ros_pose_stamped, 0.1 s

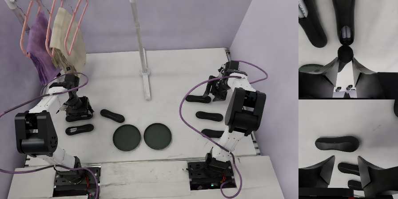R 362 -364 57, 34 18 -92, -28 -92 -28, 56. L 305 274 70, 9 4 -100, 99 9 9, 33. Camera -166 -26 967, 50 -1 -86, -5 -100 -1
right_pose: {position: {x: 0.3624, y: -0.3645, z: 0.0574}, orientation: {x: -0.967, y: 0.166, z: -0.155, w: 0.118}}
right_gripper: {position: 0.0555}
left_pose: {position: {x: 0.3049, y: 0.2743, z: 0.0700}, orientation: {x: 0.673, y: 0.738, z: 0.044, w: 0.019}}
left_gripper: {position: 0.0331}

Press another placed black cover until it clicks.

right_pose: {position: {x: 0.3768, y: -0.4395, z: 0.0530}, orientation: {x: -0.992, y: 0.122, z: -0.034, w: 0.013}}
left_pose: {position: {x: 0.3062, y: 0.2924, z: 0.0752}, orientation: {x: 0.658, y: 0.750, z: 0.048, w: -0.041}}
left_gripper: {position: 0.0224}
